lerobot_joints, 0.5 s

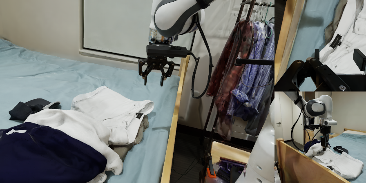R joints -17 -14 -6 -143 -6 132 42, 419 -184 243, 2 -8 -100, 85 52 -2, 63. Camera 195 526 522, 35 -85 -40, -90 -42 11
{"j1.pos": -16.5, "j2.pos": -13.8, "j3.pos": -5.7, "j4.pos": -142.7, "j5.pos": -6.3, "j6.pos": 131.9, "j7.pos": 41.6, "grip.pos": 72}

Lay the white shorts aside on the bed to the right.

{"j1.pos": -17.8, "j2.pos": 0.6, "j3.pos": -5.0, "j4.pos": -140.3, "j5.pos": 0.6, "j6.pos": 141.3, "j7.pos": 66.4, "grip.pos": 59}
